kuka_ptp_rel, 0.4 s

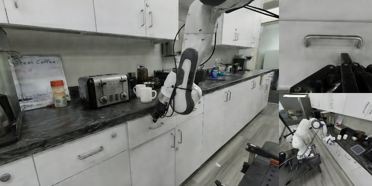R joints -2 42 -7 -126 -21 201 14, 644 -47 -89, 52 -1 -86, 0 100 -1, 0. Camera 88 477 248, 78 -59 -21, -61 -79 -5

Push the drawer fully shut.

PTP_REL {A1 0.21, A2 0.01, A3 -0.04, A4 0.18, A5 0.30, A6 -0.31, A7 -0.08}
